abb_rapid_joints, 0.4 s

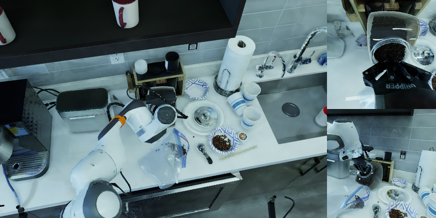R joints -84 -50 95 -127 88 139 121, 614 163 128, 50 14 -86, 30 -95 2, 6. Camera -53 21 1251, 53 11 -84, 21 -98 0
MoveAbsJ [-84.0,-50.4,95.2,-127.3,87.6,138.8,121.4], vmax, fine, tool0;
g_MoveTo 5.8;

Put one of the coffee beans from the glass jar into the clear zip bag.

MoveAbsJ [-76.1,-44.0,82.4,-133.1,82.8,129.3,105.1], vmax, fine, tool0;
g_MoveTo 0.0;
